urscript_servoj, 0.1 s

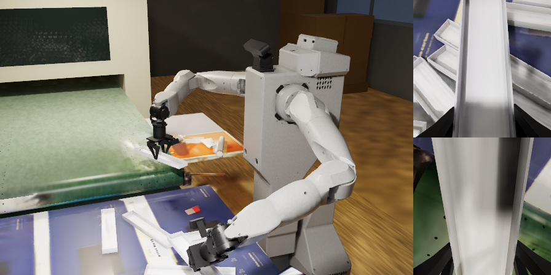R joints -85 -53 92 112 4 -29 85, 514 -160 176, 0 0 -100, 87 50 0, 55. L joints 37 72 -39 -62 29 -8 88, 563 596 135, 13 -65 -74, -98 -20 1, 55. Torso joints -450. Base. Camera 885 1661 936, -29 -89 -34, -95 31 0
servoj([-1.4794, -0.9270, 1.6040, 1.9463, 0.0643, -0.5012, 1.4823]) # right
rq_move(100) # right
servoj([0.6498, 1.2576, -0.6721, -1.0749, 0.5013, -0.1396, 1.5400]) # left
rq_move(101) # left
set_torso([-0.450])
set_base([0.000, 0.000, 0.0000])

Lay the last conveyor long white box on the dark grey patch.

servoj([-1.4794, -0.8777, 1.6079, 1.9584, 0.0732, -0.4822, 1.4829]) # right
rq_move(112) # right
rq_move(113) # left
set_base([0.000, 0.000, -0.0003])
